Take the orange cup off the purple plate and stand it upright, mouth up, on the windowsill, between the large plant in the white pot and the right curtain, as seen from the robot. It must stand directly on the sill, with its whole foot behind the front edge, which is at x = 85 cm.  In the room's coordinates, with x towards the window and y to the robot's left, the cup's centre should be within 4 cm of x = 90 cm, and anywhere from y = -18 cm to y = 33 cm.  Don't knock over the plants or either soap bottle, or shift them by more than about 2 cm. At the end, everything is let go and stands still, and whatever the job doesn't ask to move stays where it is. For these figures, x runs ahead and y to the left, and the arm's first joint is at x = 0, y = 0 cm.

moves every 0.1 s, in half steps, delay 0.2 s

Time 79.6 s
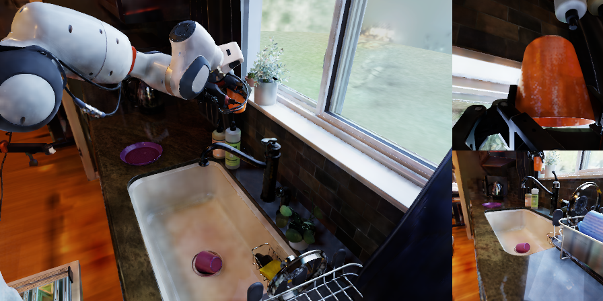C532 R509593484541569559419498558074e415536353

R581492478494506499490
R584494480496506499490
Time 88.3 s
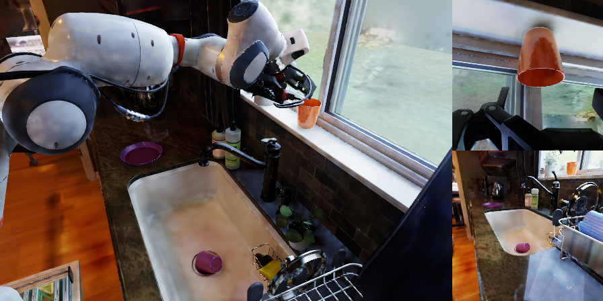C532 R552582461552571548432500573089e429543353

hold
hold
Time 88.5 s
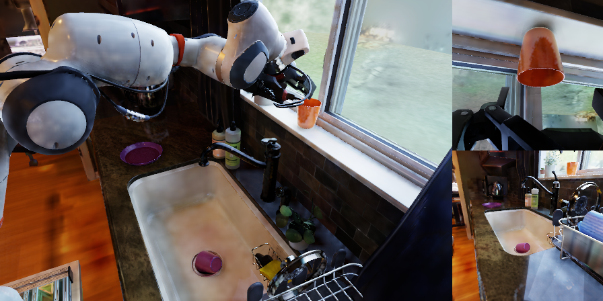C532 R552582461552571548432500573089e429543353

done
